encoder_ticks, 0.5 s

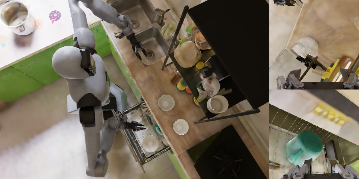R joints -71 31 -35 111 30 -14 61, 310 -295 279, 83 -19 -52, 20 -77 60, 30. L joints 15 8 51 -114 84 -6 -41, 369 199 560, 41 -84 -35, 59 54 -60, 78. Camera 222 -351 1873, 3 23 -97, 99 -14 0
1237,2401,1652,3314,2385,1891,2743,30,2222,2135,2626,748,3001,1980,1585,78

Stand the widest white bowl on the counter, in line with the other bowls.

1264,2453,1697,3242,2506,1872,2699,30,2236,2156,2654,817,3002,2021,1461,80
